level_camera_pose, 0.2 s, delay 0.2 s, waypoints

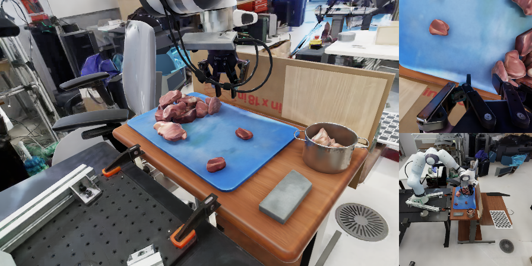R 44 275 624, 3 100 -1, -87 3 49, 43. Camera 358, -6 54 84, 99 11 0
R511569406503600499413503549043

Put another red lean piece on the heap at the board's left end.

R515565390500600500412500547044
